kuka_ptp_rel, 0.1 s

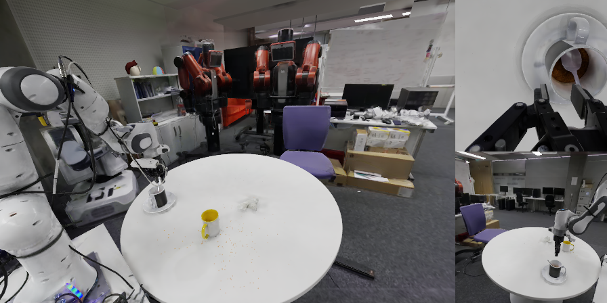R joints 3 6 20 -138 -4 144 -5, 457 197 165, 0 0 -100, -51 86 0, 32. Camera 127 -690 696, 64 65 -41, 68 -73 -8

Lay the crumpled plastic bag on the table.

PTP_REL {A1 -0.87, A2 0.74, A3 -0.63, A4 0.54, A5 -0.24, A6 0.20, A7 -0.80}
GRIP(72.0)
